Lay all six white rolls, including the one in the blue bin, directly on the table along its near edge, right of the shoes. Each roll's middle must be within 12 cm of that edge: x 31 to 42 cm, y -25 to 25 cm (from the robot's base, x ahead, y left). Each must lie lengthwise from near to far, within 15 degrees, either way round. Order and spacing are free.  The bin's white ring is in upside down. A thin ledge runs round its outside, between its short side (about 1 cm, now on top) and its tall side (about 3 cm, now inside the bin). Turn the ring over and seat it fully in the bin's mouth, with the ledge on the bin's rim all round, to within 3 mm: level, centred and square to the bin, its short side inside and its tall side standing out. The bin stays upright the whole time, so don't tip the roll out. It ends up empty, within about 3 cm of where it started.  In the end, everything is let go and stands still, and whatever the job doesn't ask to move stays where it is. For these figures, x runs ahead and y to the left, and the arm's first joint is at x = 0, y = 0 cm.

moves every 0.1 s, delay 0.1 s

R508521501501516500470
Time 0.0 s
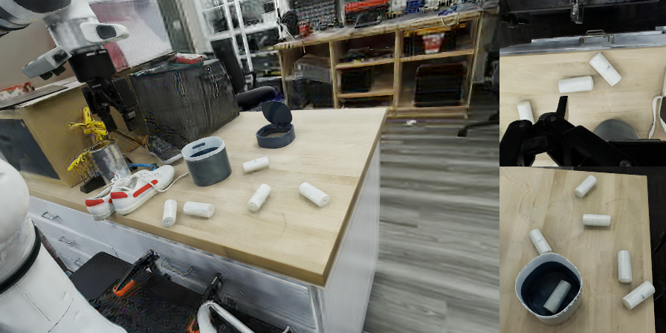C528 R419544394504600491418508557088e394444286

R516541503502533499470
R524559504503546499473
R526569505503552500483
R526571505503554500493
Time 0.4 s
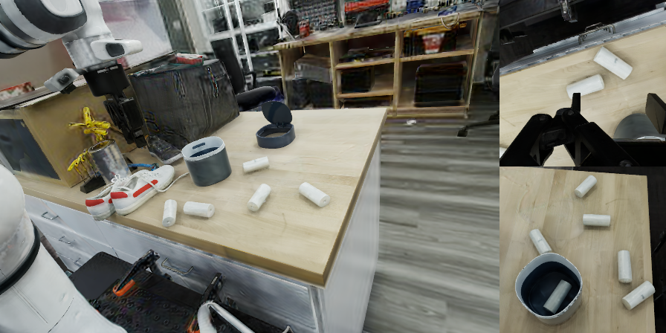C528 R424554395503600493439507579061e394443291

R525571506503555500500
R524570508504556500500
R523569509504556500500
R523570509504556500500
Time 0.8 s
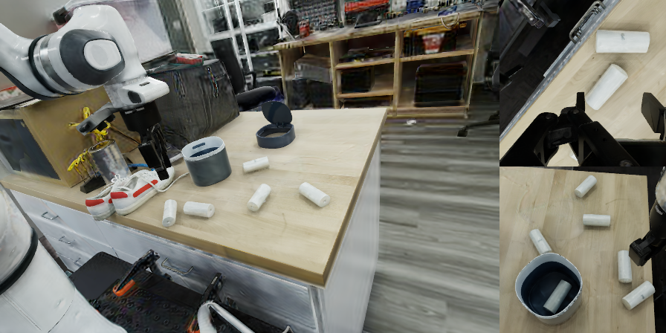C528 R433575395501600496491504600058e400441307

R525570508503556500500
R516551507502539501500
R507532507502523502500
R501514508501511502500
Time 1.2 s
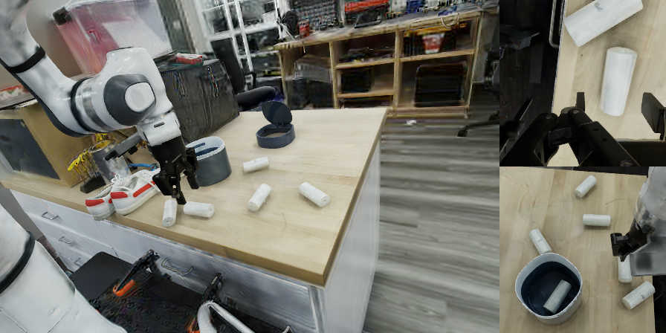C528 R440593395501600499539501592058e412441323

R500502510501505500500
R500497509
R501497506
R501498503
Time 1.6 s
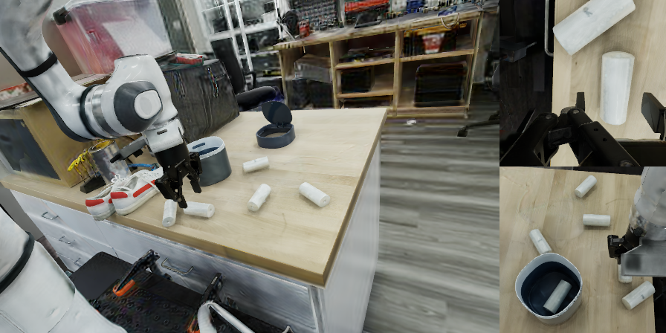C528 R439595397500600500544501590058e416442326

R502500501
hold
hold
hold
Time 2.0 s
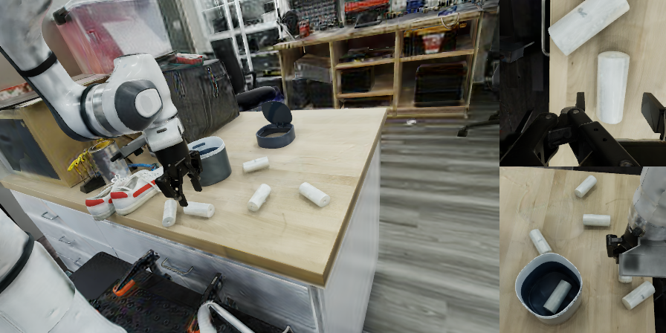C528 R440595398500600500545500589058e416442326

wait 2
R500511502
R501522504
R501531504
R501538504
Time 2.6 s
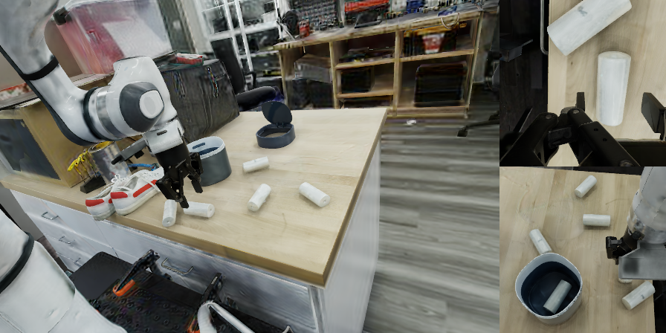C528 R440597398502600499544500590058e419443329

R501531503500502503500
R499523503500501503500
R498512505
R499505505
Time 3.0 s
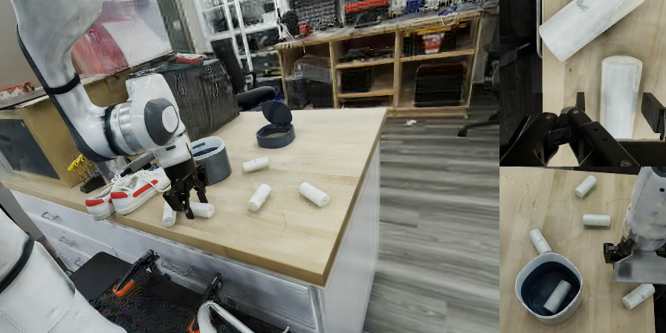C528 R440606398500600499545501589058e428447335

R499501504
R500500502
hold
hold
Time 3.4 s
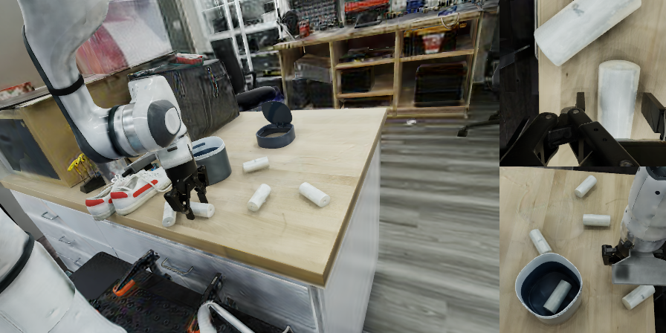C528 R440607399499600499545501589058e430448336

R500500501501500499460
R500499500501500499460
R500499500500500500460
R500499499500500500460
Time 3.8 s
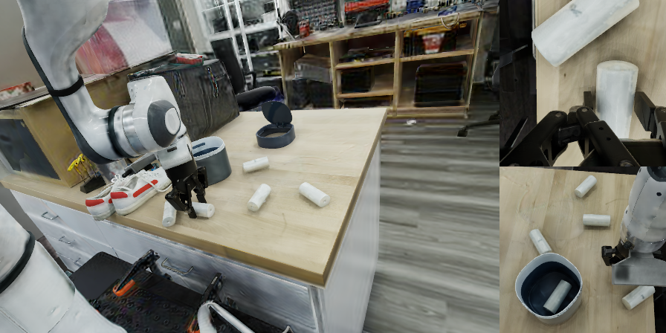C528 R440607399500600500545500589045e429448337

R500499499500500500464
R500499499500500500469
R500499499500500500470
R500499499500500500470
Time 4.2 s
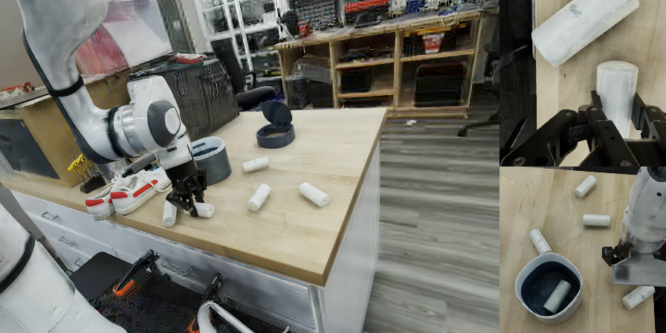C528 R440607399500600500545500589031e428447336

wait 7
R501474498500499500490
R502449497500497500490
R511445491499479499490
R521449483499462497490
R527467476499450496490
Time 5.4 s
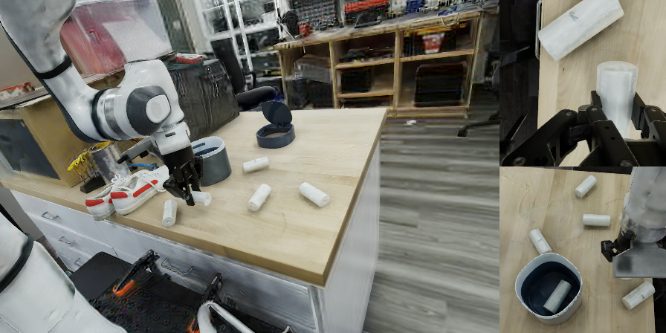C528 R441596400497600501537500593031e421444329

R529483474499445497490
R530494474498442499490
R530499476498441500490
R529500479498441501490
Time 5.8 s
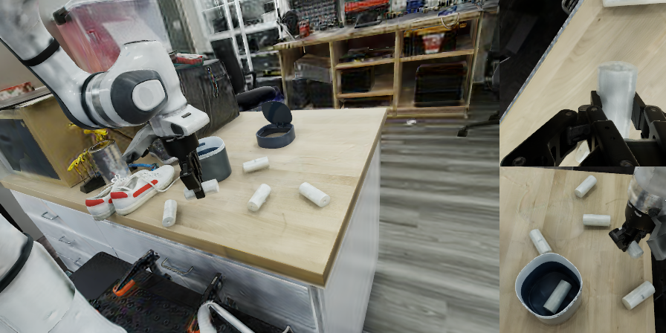C528 R449590394501600501483499599031e413441322

R528500481498441501490
R526506483498442500490
R525512483499443500490
R517528488499459501490
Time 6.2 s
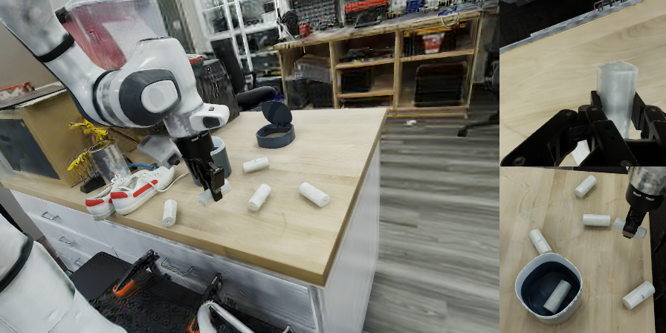C528 R457591389501600501436500577031e414441321

R512543494499474501490
R506544499499486501490
R503540502499492501490
R503532504500496501490
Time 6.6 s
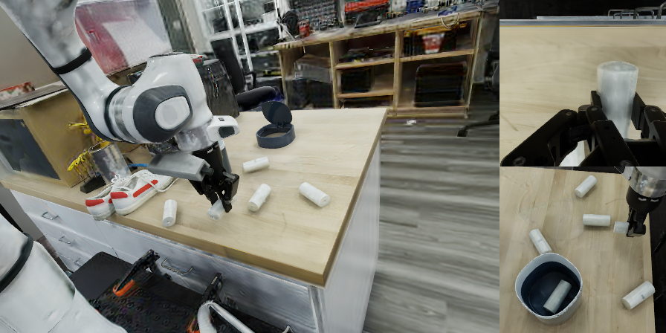C528 R461599384501600500414501551031e422443325

R504524507
R504516509
R503511509
R503507509
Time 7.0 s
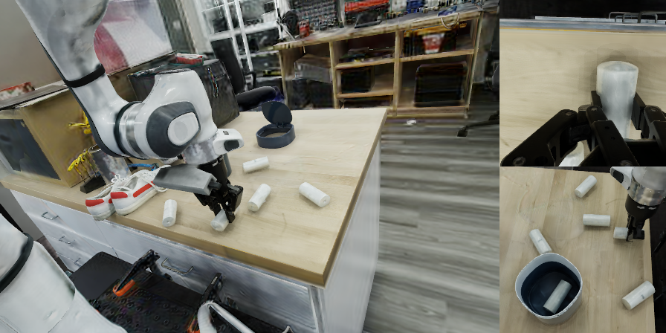C528 R461605383500600500413500549031e429445329

R502505508
R502504508500500500528
R502503507499500500528
R502503506499500500528
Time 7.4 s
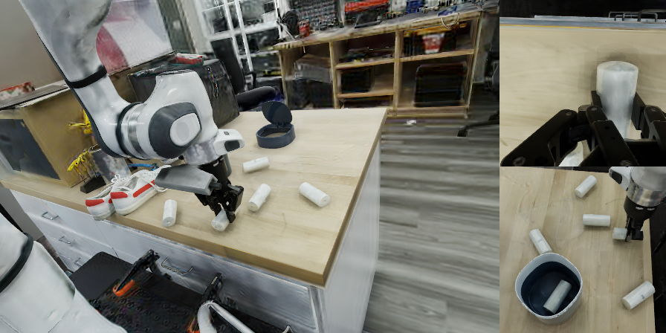C528 R461605384500600500413500549035e430446330

R502503504499500500519
R501503501499500501511
R501502500
R500502500
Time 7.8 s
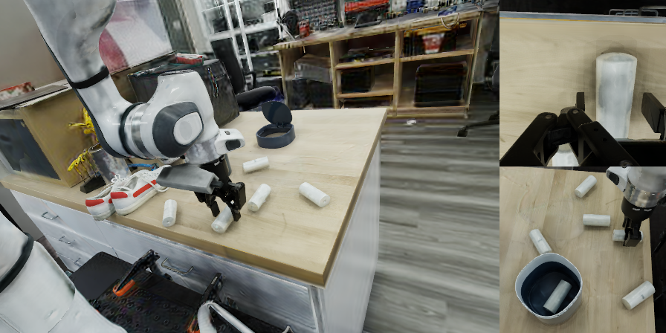C528 R461606386501600500413500549058e431446331

hold
hold
hold
hold
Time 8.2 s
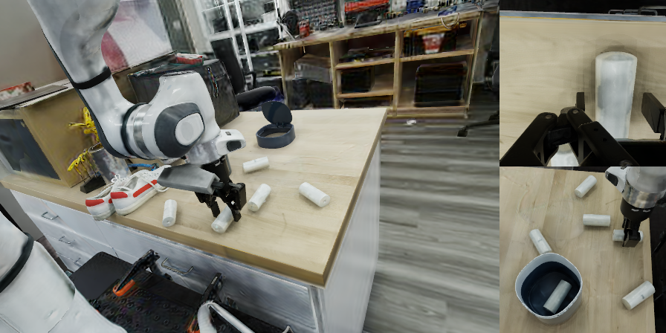C528 R461606386500600500413500549058e431446331

hold
hold
hold
R502474500
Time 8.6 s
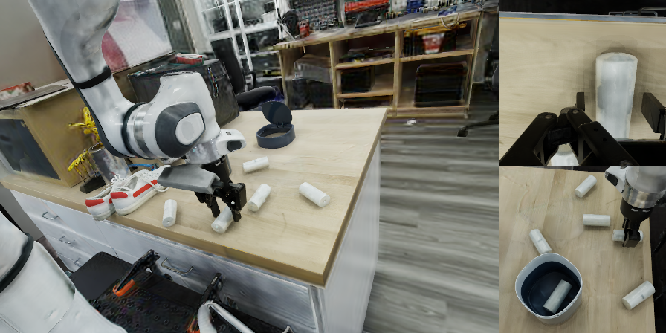C528 R461606386500600500413500549058e431446331

R503450501
R522446514
R540451524501497497500
R555471533501497498500
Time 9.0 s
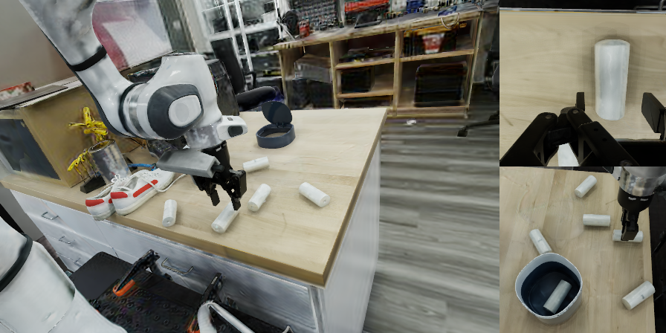C528 R465597388499600499414499550058e426444327

R562491539501497500500
R547504528
R529511518499497501500
R512512508499497501500
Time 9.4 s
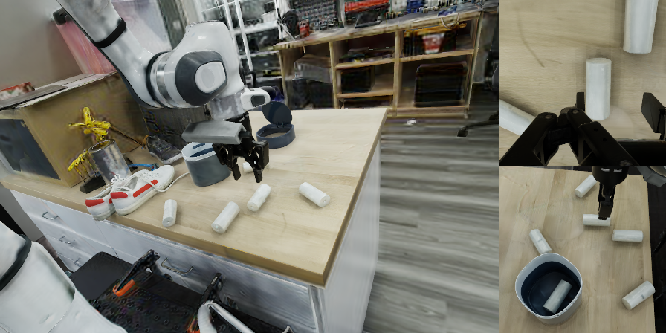C528 R480590398501600501413500550058e429444327

R504508504
R502503502
R502501501
hold
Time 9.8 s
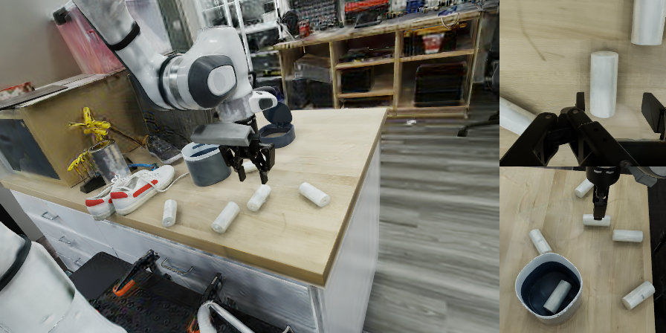C528 R481592399500600500413500549058e433446330

hold
hold
hold
hold
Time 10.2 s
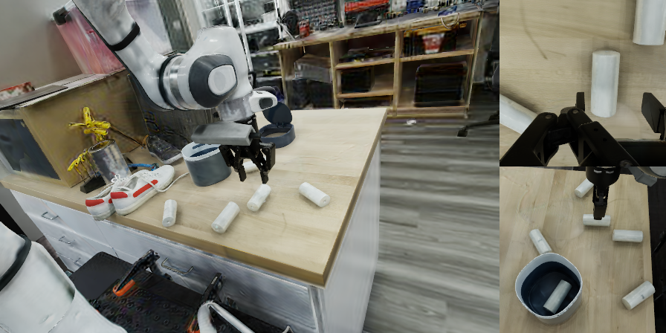C528 R482592399500600500412500548058e433446330

hold
R500517500
R501534499
R501543500
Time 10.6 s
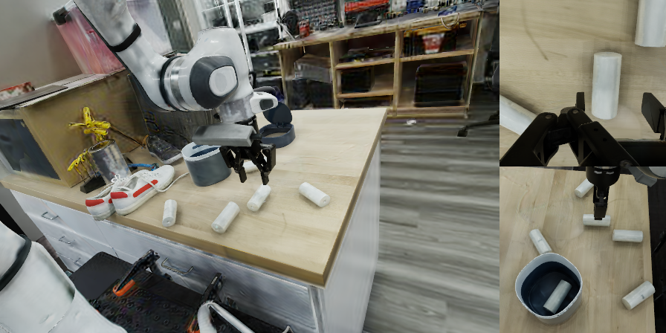C528 R482593398500600499412501547058e433446330

R500546501
R499534504501503500500
R500521506502503500500
R501508507502503499500
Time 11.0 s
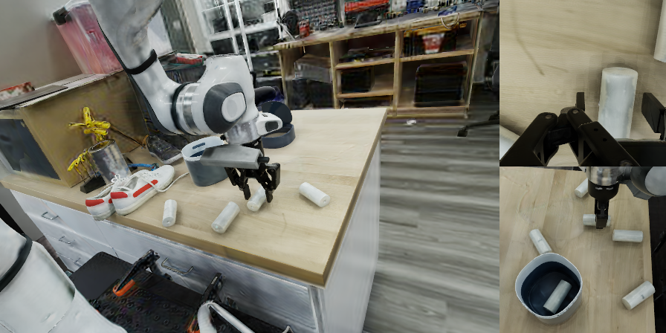C528 R482605397500600498411500545058e441451335

R501501507502503499500
R501498505502503499500
R500498504501504499500
R499498504501504499500
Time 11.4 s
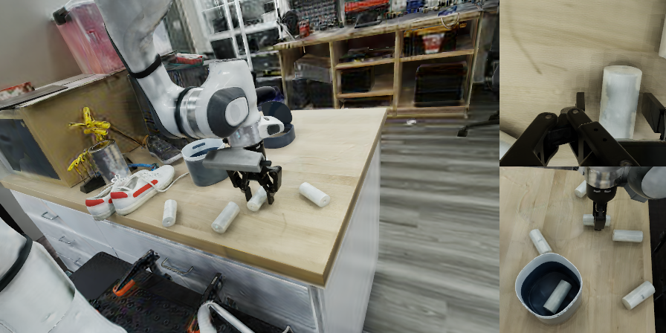C528 R482607398499600499411500545058e443453337

R499499503501503499500
R499499502501502499460
R499499500501501500460
R499499499500500500460
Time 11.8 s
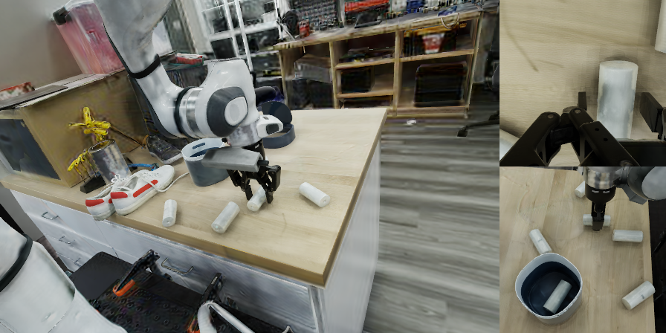C528 R482607399500600500412500548055e443453337

R499500498500500500460
R499500498500500500464
R499500498500500500471
R499500498500500500472
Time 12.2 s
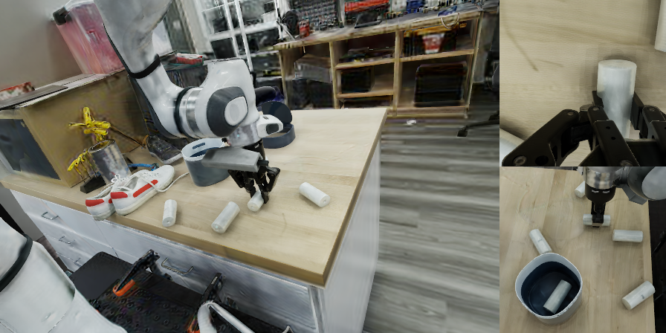C528 R482607399500600500412500548029e443453337

R499500498500500500472
R499500498
R499500498
R499500498
R499500498
R499500498
R499500498
R499500498
hold
R500477498
R500454498
R497445484
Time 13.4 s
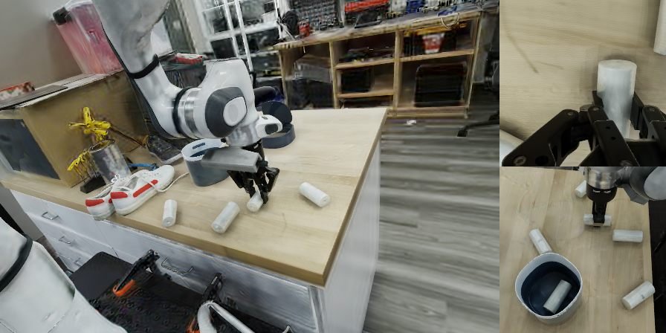C528 R482606398500600500412500548028e441452336

R494443470
R489459453
R486475441
R486498446500499501490
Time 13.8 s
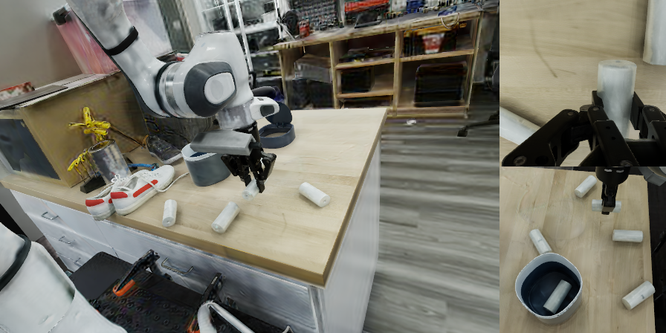C528 R481593390501600500413501550028e431445327

R488514456
R494526476
R499534492
R504530502
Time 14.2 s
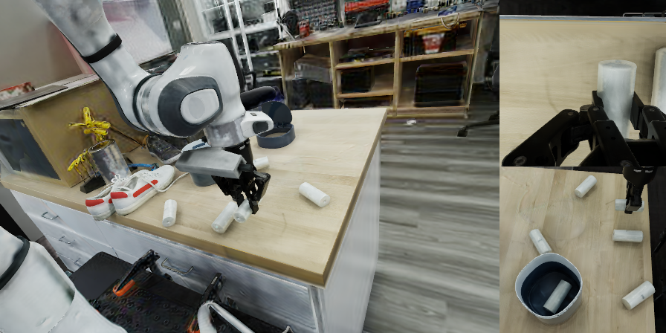C528 R477596377500600498414501551028e426443323

R506526507
R507521509
R508517510
R508511512
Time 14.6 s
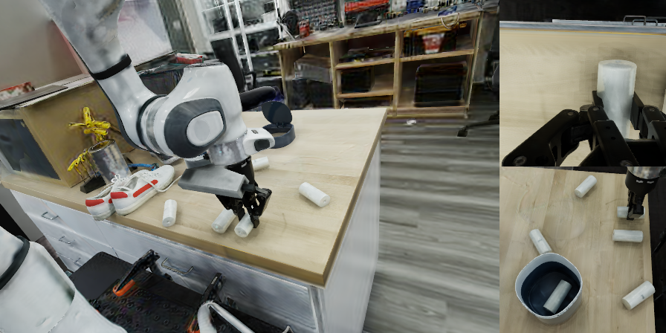C528 R476604374500600499413500549028e433445326

R508507512
R508503513
R508502513
R508500512501500499530
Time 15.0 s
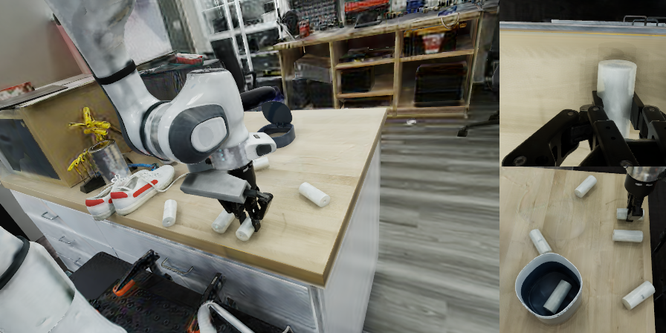C528 R476606374499600499413500549028e436447327

R507500512501500499530
R506500510501500499530
R504501506500500500522
R503501504500500500512
